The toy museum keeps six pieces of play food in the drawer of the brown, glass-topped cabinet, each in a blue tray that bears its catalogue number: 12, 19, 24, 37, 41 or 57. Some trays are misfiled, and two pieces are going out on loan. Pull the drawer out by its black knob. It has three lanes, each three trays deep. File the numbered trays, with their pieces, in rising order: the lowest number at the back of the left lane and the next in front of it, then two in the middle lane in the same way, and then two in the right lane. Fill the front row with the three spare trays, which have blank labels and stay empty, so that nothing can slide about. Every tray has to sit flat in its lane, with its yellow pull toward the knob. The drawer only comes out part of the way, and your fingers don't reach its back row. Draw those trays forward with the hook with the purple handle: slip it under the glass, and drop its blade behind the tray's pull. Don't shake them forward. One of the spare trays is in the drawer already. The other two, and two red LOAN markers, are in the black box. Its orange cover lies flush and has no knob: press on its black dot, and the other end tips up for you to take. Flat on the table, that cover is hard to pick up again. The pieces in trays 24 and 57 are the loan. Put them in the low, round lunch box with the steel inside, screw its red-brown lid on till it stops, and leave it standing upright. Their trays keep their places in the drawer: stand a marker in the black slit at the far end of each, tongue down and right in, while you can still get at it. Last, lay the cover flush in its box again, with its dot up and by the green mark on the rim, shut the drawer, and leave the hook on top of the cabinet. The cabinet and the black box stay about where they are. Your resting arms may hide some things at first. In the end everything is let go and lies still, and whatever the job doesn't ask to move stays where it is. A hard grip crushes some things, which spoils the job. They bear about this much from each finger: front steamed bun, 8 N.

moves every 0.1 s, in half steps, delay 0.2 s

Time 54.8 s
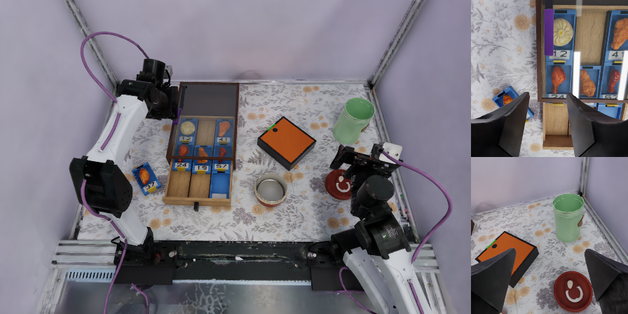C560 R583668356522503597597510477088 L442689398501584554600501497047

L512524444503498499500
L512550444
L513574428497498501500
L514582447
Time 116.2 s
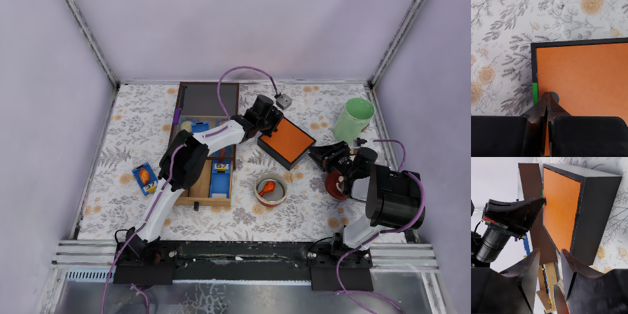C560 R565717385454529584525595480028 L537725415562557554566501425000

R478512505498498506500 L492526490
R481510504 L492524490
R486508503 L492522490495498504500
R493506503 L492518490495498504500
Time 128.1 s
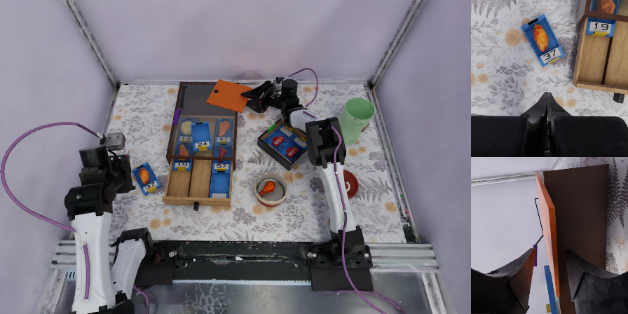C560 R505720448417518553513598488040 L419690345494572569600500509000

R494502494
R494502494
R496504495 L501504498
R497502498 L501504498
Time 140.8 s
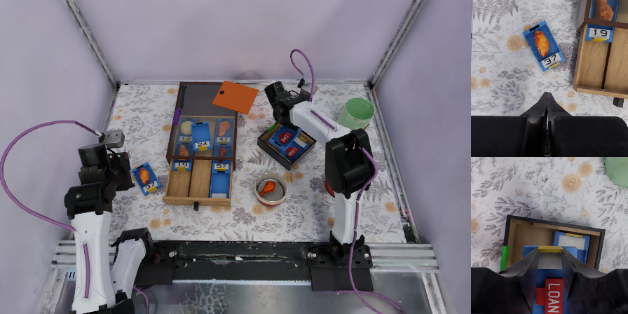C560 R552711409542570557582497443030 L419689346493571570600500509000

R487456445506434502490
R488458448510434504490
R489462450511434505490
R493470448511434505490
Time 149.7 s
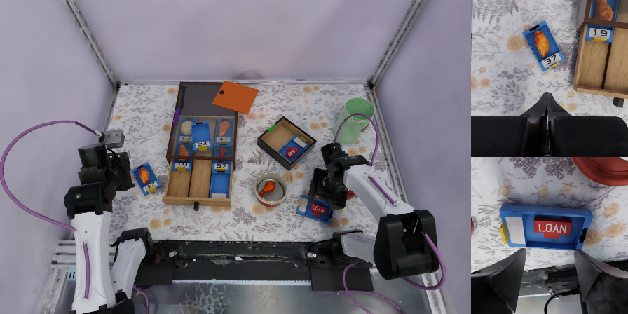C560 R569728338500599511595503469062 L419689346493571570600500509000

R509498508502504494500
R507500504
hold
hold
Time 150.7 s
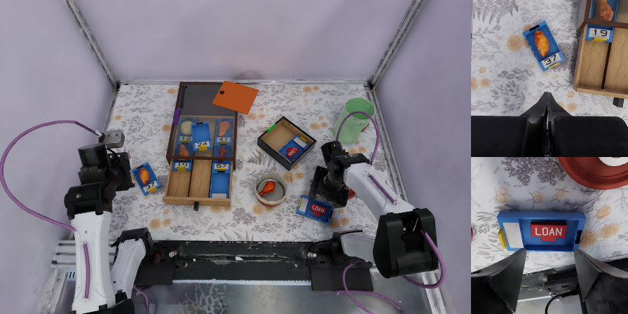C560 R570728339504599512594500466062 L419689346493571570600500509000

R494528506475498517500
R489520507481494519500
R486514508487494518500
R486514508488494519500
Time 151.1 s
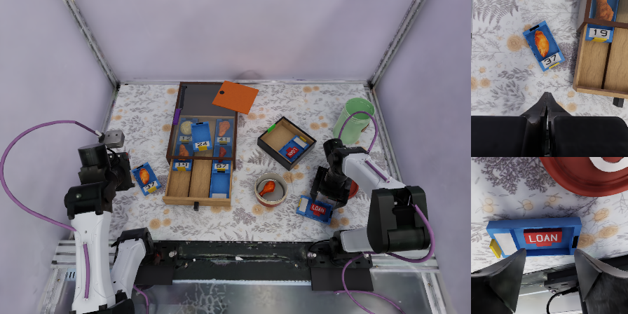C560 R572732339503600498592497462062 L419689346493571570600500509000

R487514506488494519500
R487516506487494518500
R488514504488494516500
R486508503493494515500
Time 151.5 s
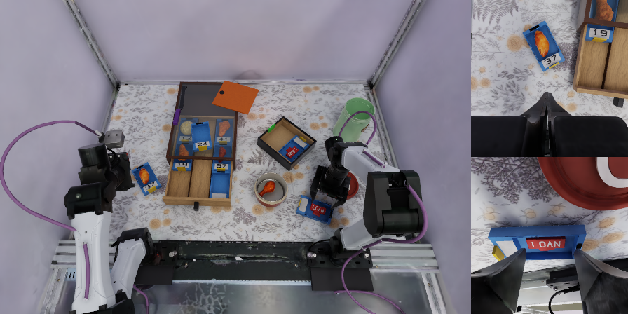C560 R572734341497600490592499461062 L419689346493571570600500509000

R488502500497494512500
R489498498501494510500
R489498498501494510500
R489498498499494509500
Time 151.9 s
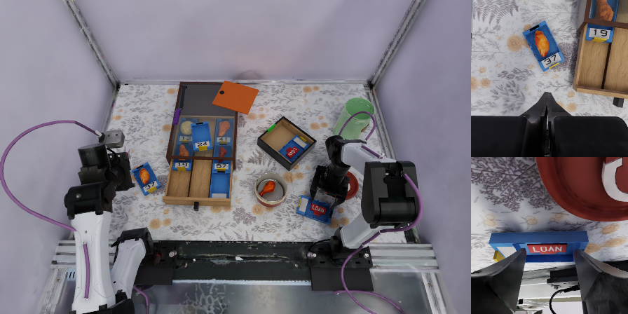C560 R572736341495599486592500462062 L419689346493571570600500509000

R489498498500494507500
R489498498500496507500
R492500497
R497500498
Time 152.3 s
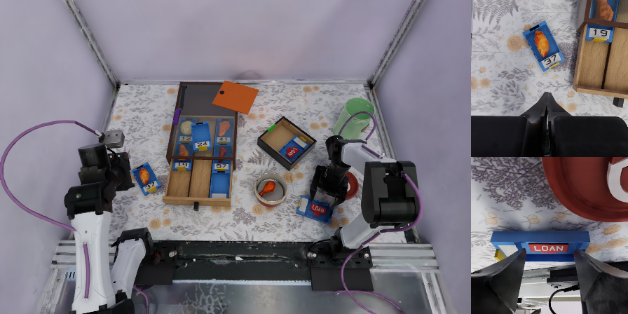C560 R571736341493599486593502463062 L419689346493571570600500509000

hold
hold
hold
hold
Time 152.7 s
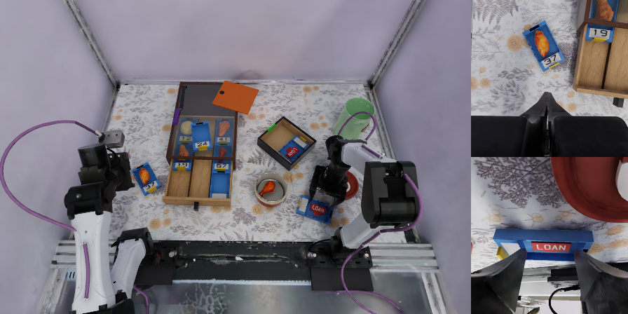C560 R570736341491599486593504464062 L419689346493571570600500509000

R500504496497500498500
R500508493494500498500
R500512488491500499500
R501516487488502500500
R502516485488502500500
R502516485488500500500
R501516487488500500500
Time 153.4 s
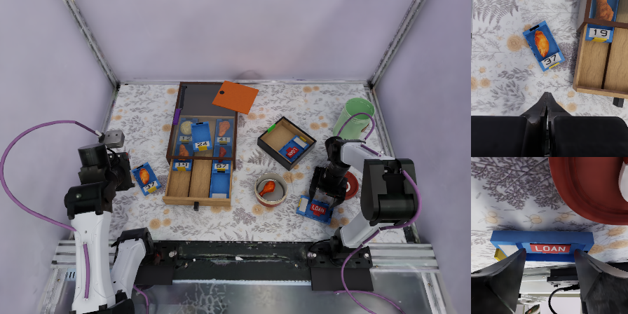C560 R570737340491598483593503464062 L419689346493571570600500509000

R501518484487500499500
R500514488491500499500
R501508491
R500504496
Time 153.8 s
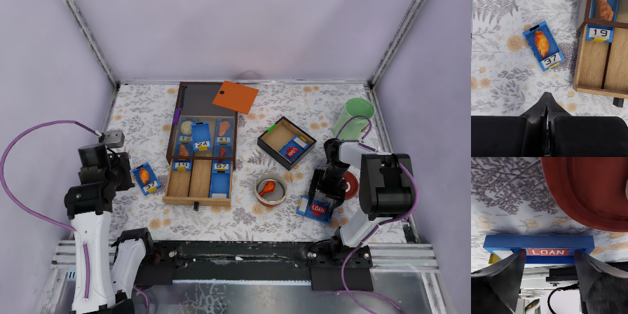C560 R570739339491597478593501464062 L419689346493571570600500509000

R500504496
R500504496
R502504494
R502504494
R502502494
R502502494
R502502494
R502502494
R502502494
R500502496
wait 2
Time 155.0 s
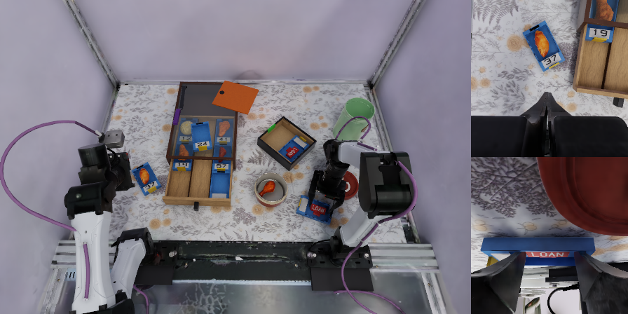C560 R571740338491597477593500464062 L419689346493571570600500509000

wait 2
R501500498498500499460
R501500498498500499460
R501500498498500499460
R500498500500500500460
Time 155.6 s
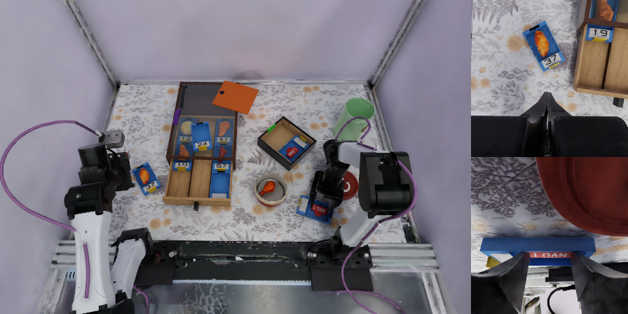C560 R570740338491597477593500464052 L419689346493571570600500509000

R500498500500500500460
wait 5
R500480500
R500464500
R500442500500486500490
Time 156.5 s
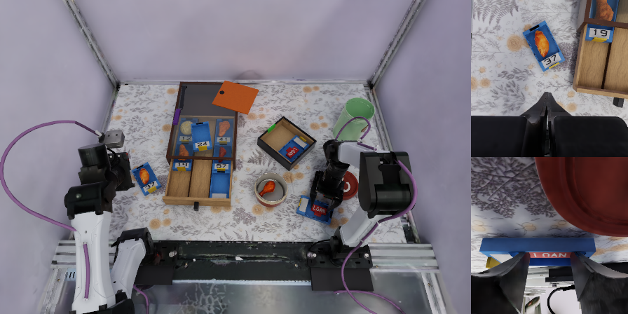C560 R570740338491597476593500464052 L419689346493571570600500509000

R501426510504470500490
R490408524513462499490
R476402527515458498490
R454390535524468496490
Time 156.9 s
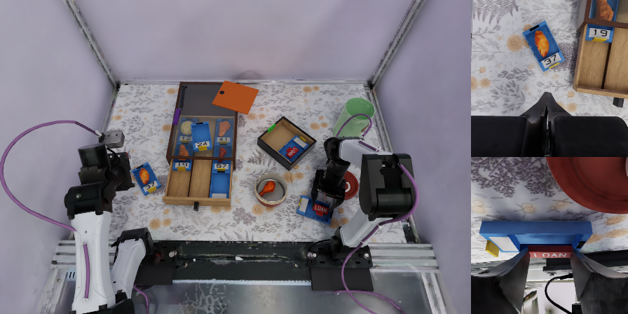C560 R570734338491596474595500468052 L419689346493571570600500509000

R439380544528478497490
R428374551535488496490
R423374555537496497490
R415386560540500497490
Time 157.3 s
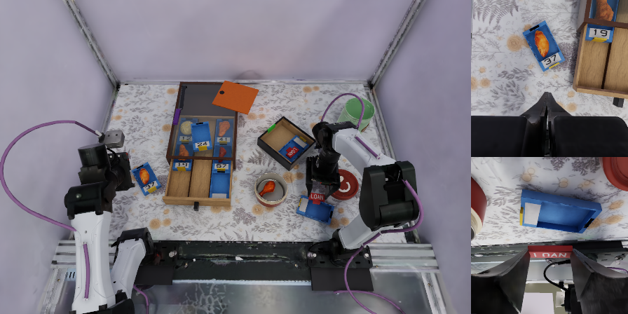C560 R563719344496599484599502486052 L419689346493571570600500509000

R407398565543502496490
R409426566542504498490
R416454565539506498490
R424476568539506498490
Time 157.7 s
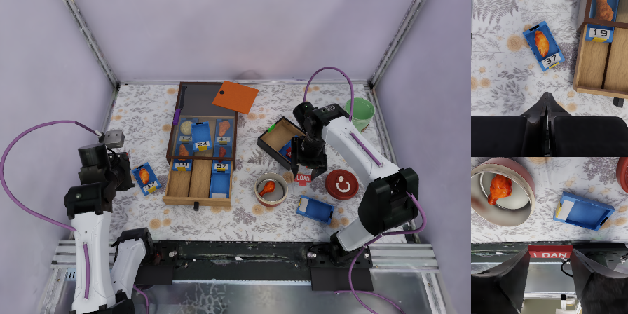C560 R549702353496600504600504493052 L419689346493571570600500509000

R444484559532506499490
R435482570538504503490
R428480577543504506490
R414482588548502507490
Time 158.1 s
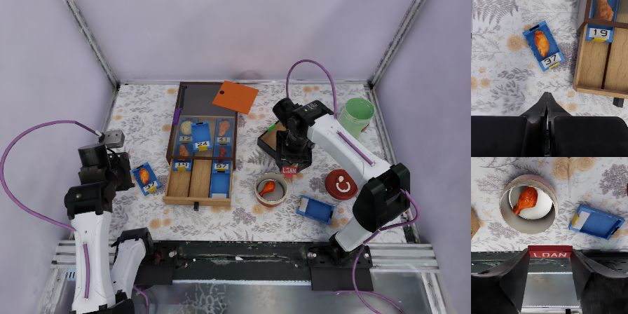C560 R539700358499599514600502495052 L419689346493571570600500509000

R427480575542502508490
R425478581544504509490
R422476583546504510490
R407474591550502510490
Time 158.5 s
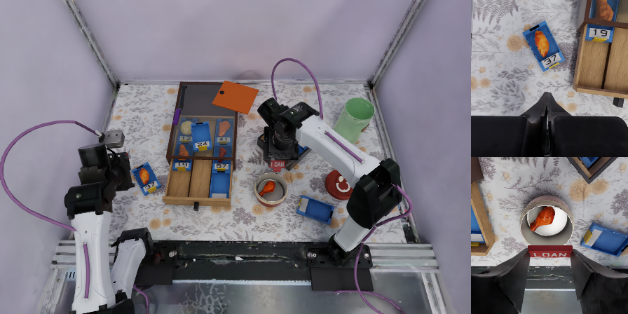C560 R530701364499596526600502497052 L419689346493571570600500509000

R420474578543502511490
R419470579545502512490
R418466585549504512490
R404462593553502514490
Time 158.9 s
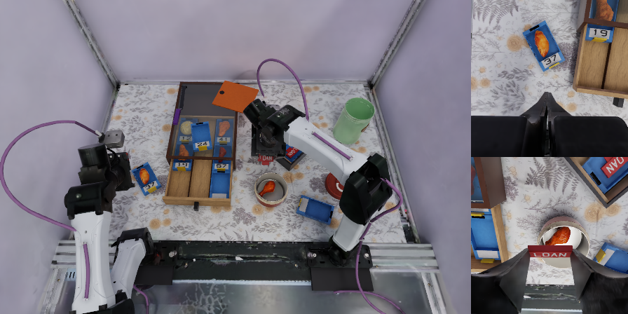C560 R521702371498592538600503499052 L419689346493571570600500509000

R418464578545502514490
R415462579547502515490
R416458582549502517490
R401456589553500517490
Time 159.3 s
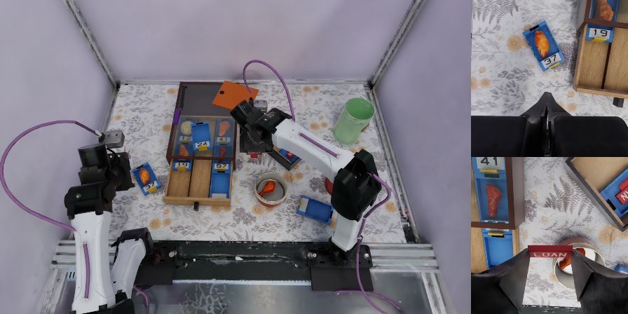C560 R512703378496586550600503502052 L419689346493571570600500509000

R414456576546500517490
R413454578547500515490
R411448581550500518490
R400444588555498518490
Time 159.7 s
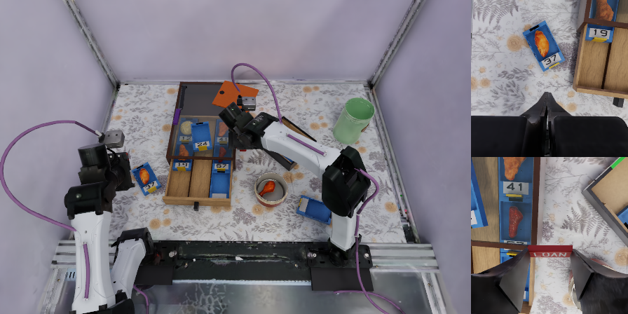C560 R503704385494579561600505504052 L419689346493571570600500509000

R415448572547498515490
R414444573547498515490
R410438576550498518490
R397434584554498520490
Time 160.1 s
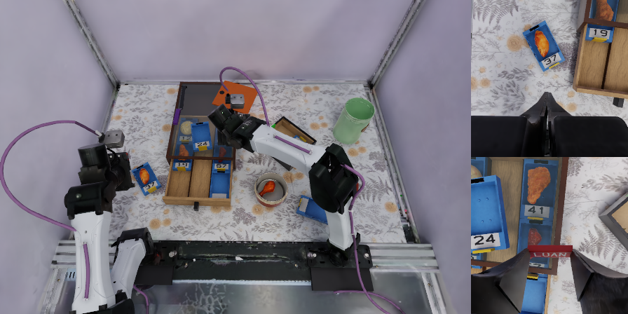C560 R494705392491570571600506507052 L419689346493571570600500509000

R415440567548498518490
R413438566548498518490
R412432568549498519490
R403428576553498521490
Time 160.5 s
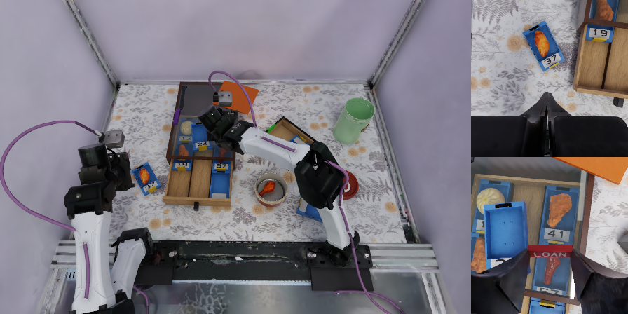C560 R484706400487559580599507511052 L419689346493571570600500509000

R417432561545498522490
R425438555542500519490
R434438548539500520490
R435436551541500521490
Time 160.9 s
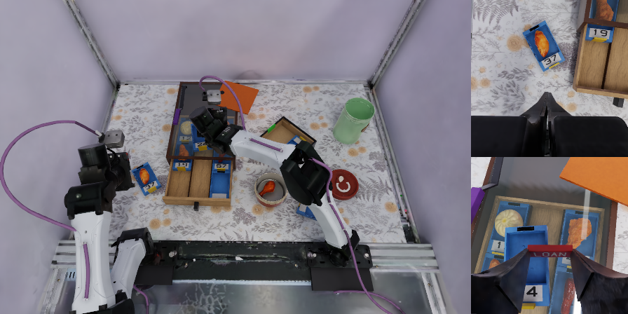C560 R474707407484548586599508515052 L419689346493571570600500509000

R440442543537500521490
R447440535533500519490
R455434526529502518490
R464434520526502519490
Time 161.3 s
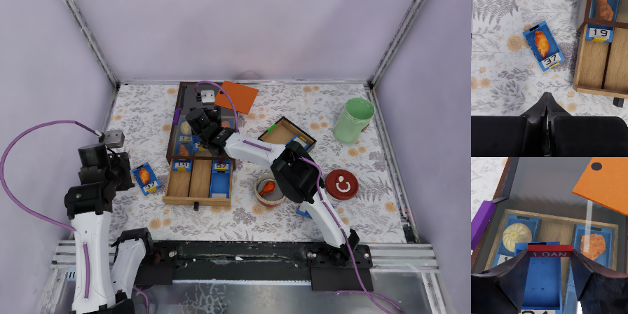C560 R468709412482539590598508517052 L419689346493571570600500509000

R469440516523502519490
R473448513522502518490
R475460513518502516490
R478470512518502513490
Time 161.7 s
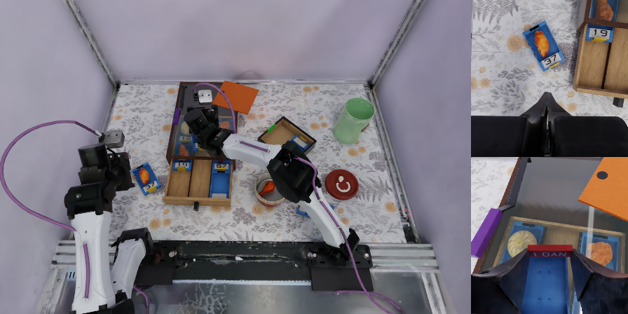C560 R466708414480535592598509518052 L419689346493571570600500509000

R481472512516502512490
R482470510514502511490
R483466508514502511490
R484464507514502511490
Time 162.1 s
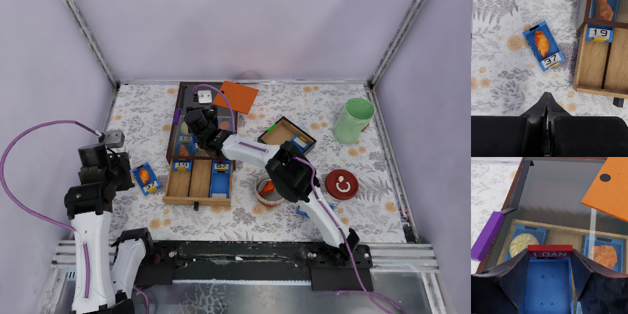C560 R465709415480533592598510518052 L419689346493571570600500509000

R484464507514502511490
R484464507514502511490
R485466505512502510490
R486472503509502508490
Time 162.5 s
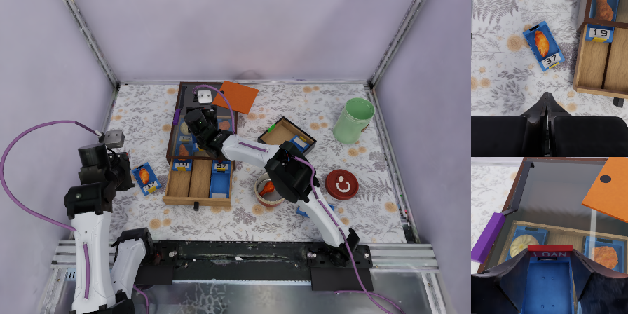C560 R465708415480531593598511518052 L419689346493571570600500509000

R491480504507500507490
R495484504504500505490
R498488503
R501492503
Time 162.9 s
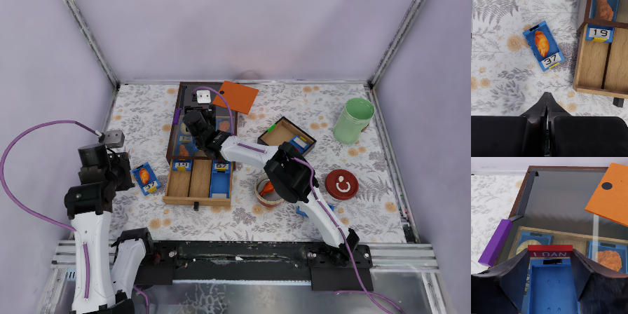C560 R463706415479527594598513518052 L419689346493571570600500509000

R501494503
R502496501
R502496501
R502496501
R502496501
R502496501
R502496501
R502496501
R502496501
R502496501
R500496500
R498496499
R498496499
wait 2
